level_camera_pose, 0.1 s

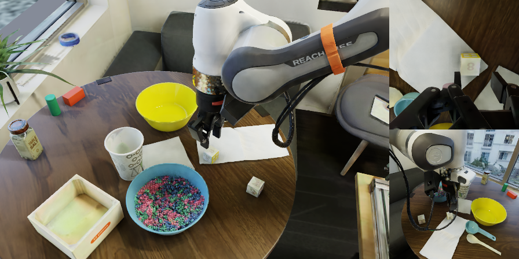R 40 573 545, 0 100 0, -66 0 -75, 43. Camera 651, 0 71 71, 100 0 0
R510643386500600500434500425043

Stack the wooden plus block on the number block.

hold
